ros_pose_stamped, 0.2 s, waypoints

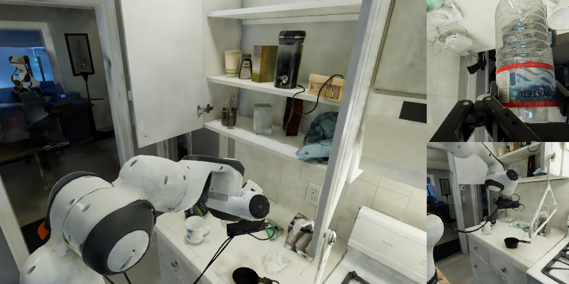R 592 93 266, 48 67 -57, -81 59 0, 63. Camera -82 -394 895, 70 59 -39, 64 -77 0
pose: {position: {x: 0.5924, y: 0.0931, z: 0.2662}, orientation: {x: -0.403, y: 0.789, z: 0.211, w: 0.412}}
gripper: {position: 0.0628}

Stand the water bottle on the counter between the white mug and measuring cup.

pose: {position: {x: 0.5635, y: 0.0820, z: 0.1890}, orientation: {x: -0.435, y: 0.774, z: 0.226, w: 0.400}}
gripper: {position: 0.0627}
